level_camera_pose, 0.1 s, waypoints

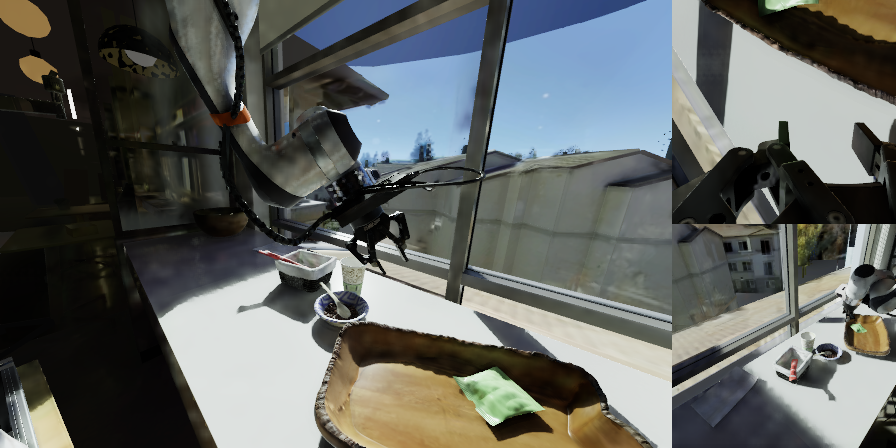R 129 186 438, 53 85 -3, -84 53 -11, 52. Camera 388, 0 22 97, 100 -2 0
R532546359553585497416553489052

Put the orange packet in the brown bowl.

R523544363546589504415545475062
